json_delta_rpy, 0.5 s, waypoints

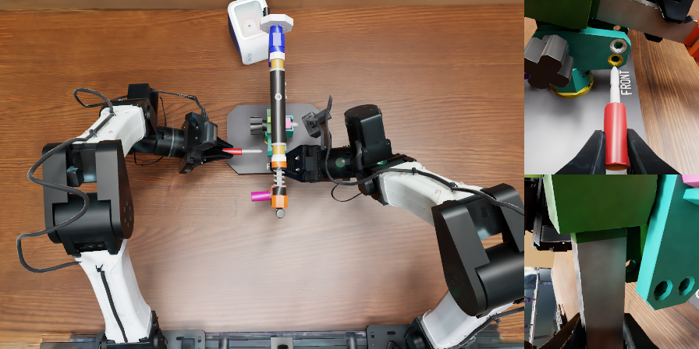R 329 4 90, 10 91 -40, 25 -41 -88, 24. L 373 108 63, -2 -92 -40, -100 2 1, 14. Camera 49 44 896, 31 -1 -95, -2 -100 0

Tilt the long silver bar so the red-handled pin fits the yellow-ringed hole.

{"right": {"position": {"x": -0.8, "y": -0.2, "z": -1.2}, "rotation": {"roll": -0.6, "pitch": -0.7, "yaw": -0.1}, "grip": 0.00}, "left": {"position": {"x": -2.3, "y": -4.3, "z": 1.5}, "rotation": {"roll": -1.0, "pitch": -0.1, "yaw": 0.5}, "grip": 0.00}}
